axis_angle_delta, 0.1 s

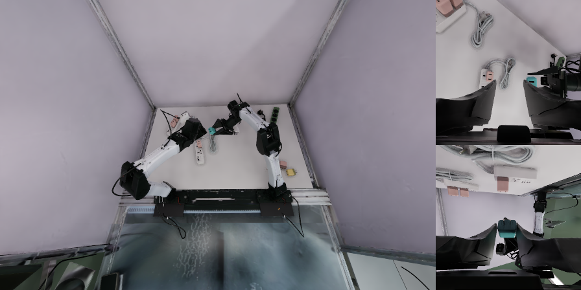R 364 35 180, -23 72 -66, -95 -31 -1, 41. L 344 131 209, 82 -3 -57, 26 -87 42, 59. Camera -190 -9 958, 50 3 -86, 0 -100 -4

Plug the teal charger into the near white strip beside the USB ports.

right gripper: 2.8
left position: 0.4 -4.3 2.2; rotation: -0.98 -0.21 0.03 14.8; gripper: 6.0
